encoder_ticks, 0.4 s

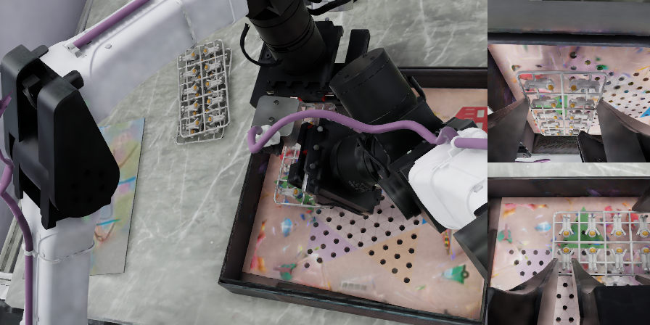R joints 42 105 54 9 -38 -30, 262 49 60, 2 85 -53, 100 -2 1, 16. L joints -31 136 118 -73 0 -28, 359 72 49, -1 1 -100, -5 -100 0, 76. Camera 2 -200 718, 36 44 -82, 21 -90 -39
2522,3243,2664,2149,1614,1707,16,1696,3591,3394,1212,2046,1729,76

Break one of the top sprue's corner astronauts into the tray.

2521,3247,2661,2149,1617,1710,16,1696,3591,3394,1212,2047,1729,36
